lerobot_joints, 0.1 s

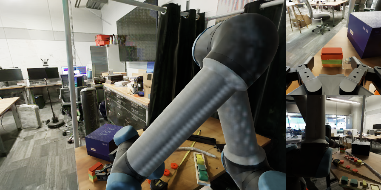R joints -316 -109 -121 200 -61 -164, 557 189 89, 88 19 -43, 20 -98 -1, 77. Camera 54 429 552, 70 -67 -25, -70 -71 -2
{"j1.pos": -315.8, "j2.pos": -109.0, "j3.pos": -120.5, "j4.pos": 200.0, "j5.pos": -61.2, "j6.pos": -164.1, "grip.pos": 91}

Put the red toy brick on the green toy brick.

{"j1.pos": -314.6, "j2.pos": -106.3, "j3.pos": -122.3, "j4.pos": 199.0, "j5.pos": -60.2, "j6.pos": -163.5, "grip.pos": 91}
